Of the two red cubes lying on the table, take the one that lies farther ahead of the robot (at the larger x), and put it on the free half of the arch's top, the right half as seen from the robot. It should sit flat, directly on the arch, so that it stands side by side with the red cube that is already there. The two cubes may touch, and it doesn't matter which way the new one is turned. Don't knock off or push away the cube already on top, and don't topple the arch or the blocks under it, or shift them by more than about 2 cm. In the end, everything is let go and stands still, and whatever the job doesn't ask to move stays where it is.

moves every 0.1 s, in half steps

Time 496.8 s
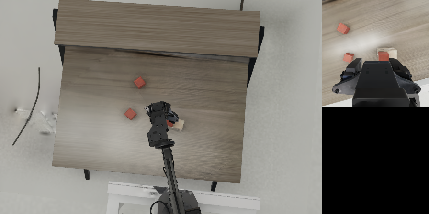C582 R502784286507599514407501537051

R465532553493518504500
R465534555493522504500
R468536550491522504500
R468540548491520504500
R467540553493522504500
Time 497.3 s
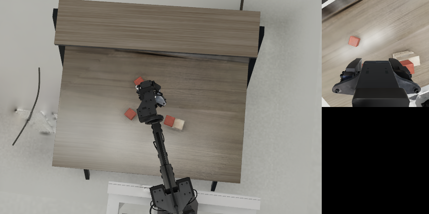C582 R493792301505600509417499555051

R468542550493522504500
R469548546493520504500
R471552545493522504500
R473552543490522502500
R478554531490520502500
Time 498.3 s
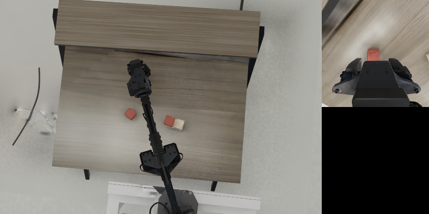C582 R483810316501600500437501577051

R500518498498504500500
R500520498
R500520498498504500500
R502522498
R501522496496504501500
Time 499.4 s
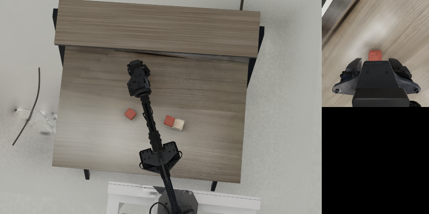C582 R483815317500600500439500579051

R503506495
R502502498
hold
hold
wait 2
R500512500
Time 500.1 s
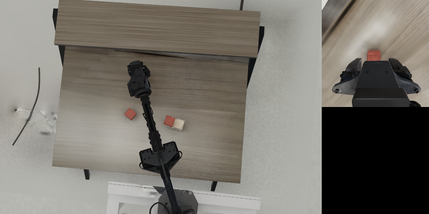C582 R483816316500600499439501579051

R498526500
R498520500
R500520498
R500520500
R500520500
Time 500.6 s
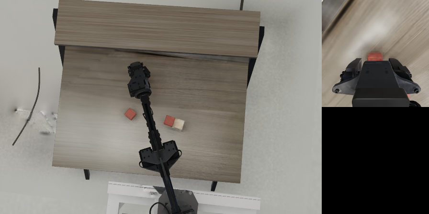C582 R483820317500600499439500579051

R500520498
R500514500
R500512500500500500487
R502514500500500500487
R502516500500500500492
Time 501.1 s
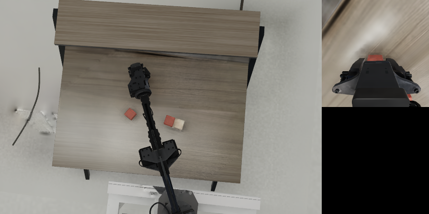C582 R483823317499600500439500579039

R500514498
R500508498498500500461
R500502500498500500461
R502502500500500500472
R500502500500500500472
R500502500500500500472
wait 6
R501484496500504500490
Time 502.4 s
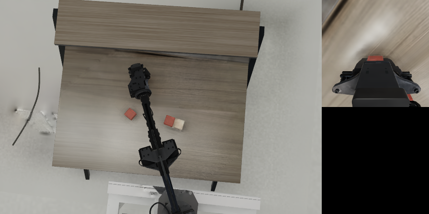C582 R483825317499600500440500580028

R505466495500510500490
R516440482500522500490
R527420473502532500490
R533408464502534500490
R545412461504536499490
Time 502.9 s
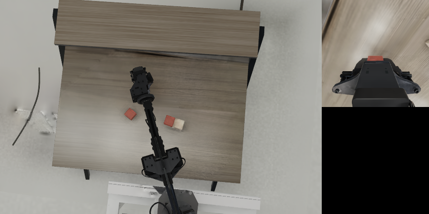C582 R486813311499600499459500591028

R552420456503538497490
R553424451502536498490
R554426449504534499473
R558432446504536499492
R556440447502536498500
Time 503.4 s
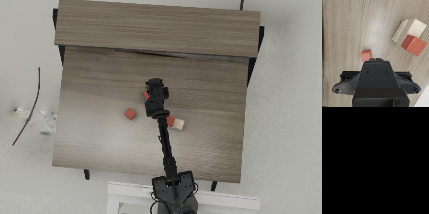C582 R498798299498600500491500600000

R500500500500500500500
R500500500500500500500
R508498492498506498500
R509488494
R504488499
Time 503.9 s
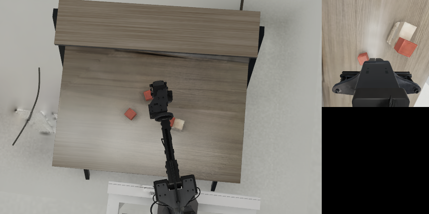C582 R499798297498600498494502600000

R504490499
R502492498
R490496510502494498540
R478502521502486498540
R469524536502482498540
R459538538502478498521
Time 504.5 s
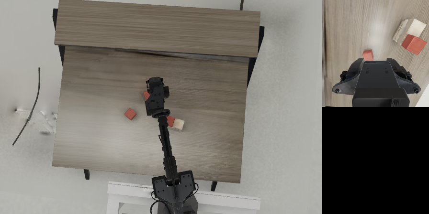C582 R496800301498600500488500599046

R465538528500480498508
R480536519499482496500
R489538515502484498500
R494536512502486498500
R494530508502488498500
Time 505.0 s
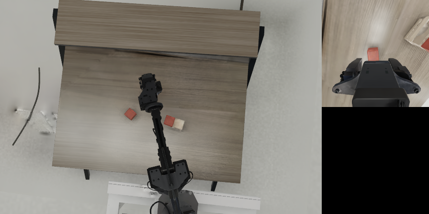C582 R491807305499600500475500597050

R497522505502492498500
R498520502500494498500
R502522500
R500524500
R502522500499496496500
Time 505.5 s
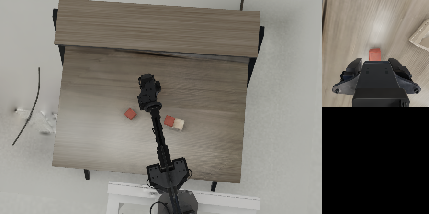C582 R491811306499600501473499596050

R500522500499494496500
R500520498500494498500
R500514498
R502508498
R500504500
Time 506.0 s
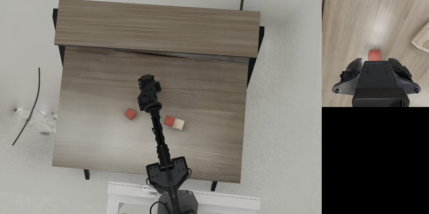C582 R491813306499600501471499596050

R500506500
R500504500
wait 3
R500514500
R500528500
R502524498
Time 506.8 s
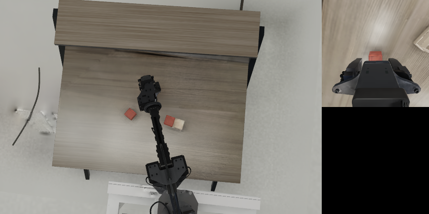C582 R491816306500600501470499595050

R502520498
R500518498
R500520498
R502520498
R502512498
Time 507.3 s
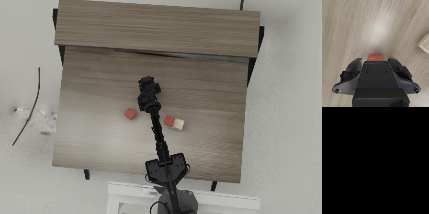C582 R491821306500600501470499595050

R502510498498502498488
R502512500500502500488
R498516500500500500492
R500510500
R500504498498500500461
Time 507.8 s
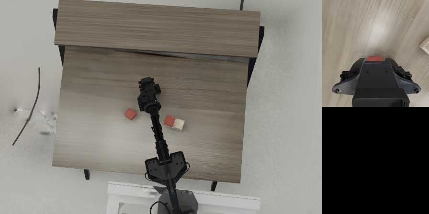C582 R491823306500600500470500595033

R500502500500500500462
R500500500500502500472
R500500500500502500472
R500500500500500500472
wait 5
R502478498500506500490
R503458497500510500490
R512428489502520500490
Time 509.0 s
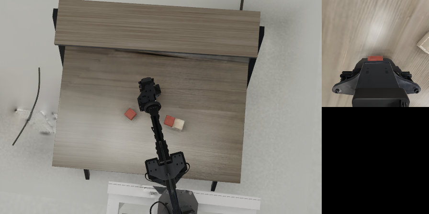C582 R491821305501600499474502597028

R520396481504530499490
R533386472506532501490
R541392464504532501490
R555404455502534500490
R560408450504534499490
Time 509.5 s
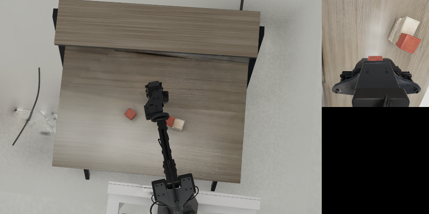C582 R499798297501600500500500600029

R567420442504534499490
R570430437504534499490
R563460443502532500490
R548484457504524499490
R535496465502518500490
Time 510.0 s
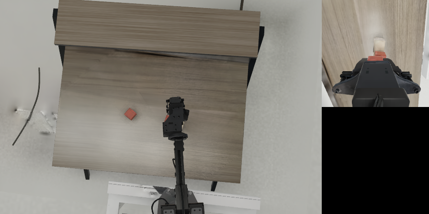C582 R512789284501600498523501597029

R528498471502516500490
R521494485504512499490
R514502491502506500490
R509508494
R509510494
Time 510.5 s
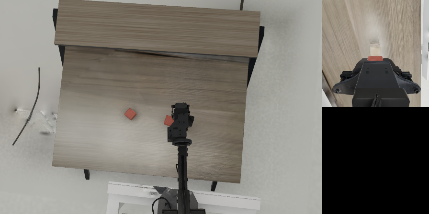C582 R515791281501600498528501596028

R509508496
R507508496
R507510496
R507506496
R507500496
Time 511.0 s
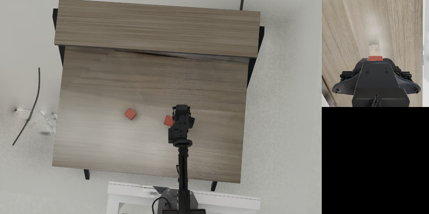C582 R515794280501600499529501596028

R506496499
R506496499
R506496499
R506494499
R504496499
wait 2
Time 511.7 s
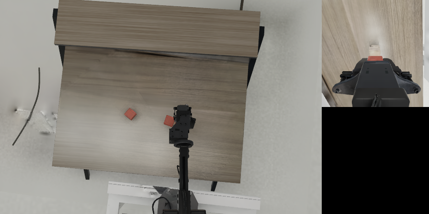C582 R516794280501600499530501595028

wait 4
R500510500
R500522500
R500530498
R500532498
R502532498
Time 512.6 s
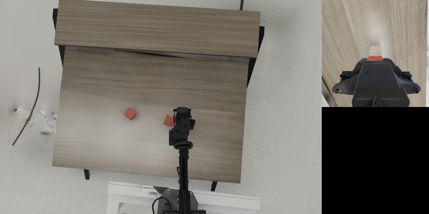C582 R516798280501600502530498595028

R502534500
R502530500
R500526498
R500518498
R500514498
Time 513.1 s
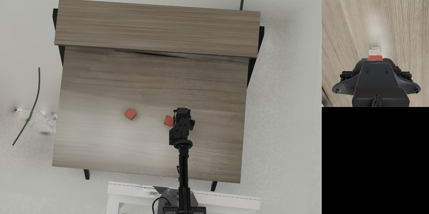C582 R516802280501600502530498595028

R500510498498500500514
R500508500498500500510
R500508498498500500508
R500506500
R500506500
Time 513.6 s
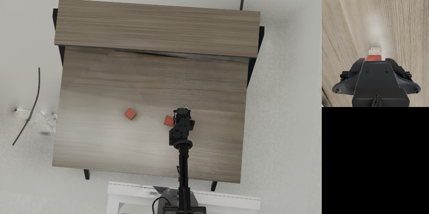C582 R516803280501600502530498595038

R500504498
R500488500498500500512
R500472500498500500512
R500448500500500500508
R499424504
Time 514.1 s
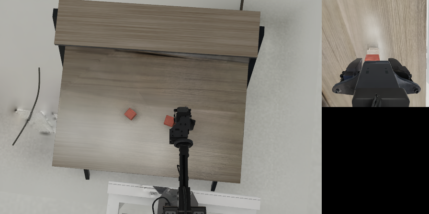C582 R517799279501600498530502595049

R499420506
R499424504
R497452503
R497476503
R498490500
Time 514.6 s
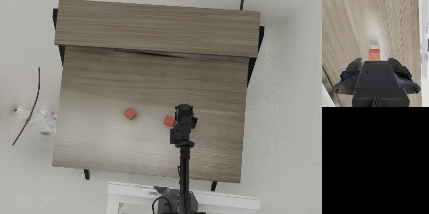C582 R517789280502600499531500595050

R496490501
R496490501
R498490500
R498494500
R498496500
hold
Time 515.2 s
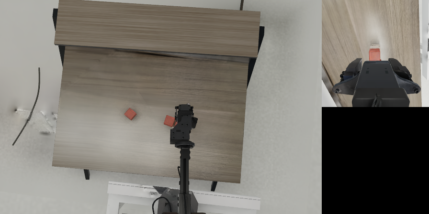C582 R517788280502600500531499595050

hold
hold
hold
hold
hold
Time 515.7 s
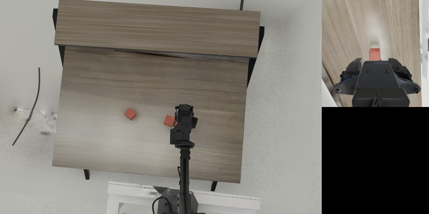C582 R517787280502600500531499595050

hold
hold
hold
hold
hold
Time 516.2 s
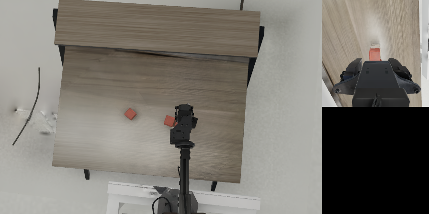C582 R517787280502600500531499595050

done
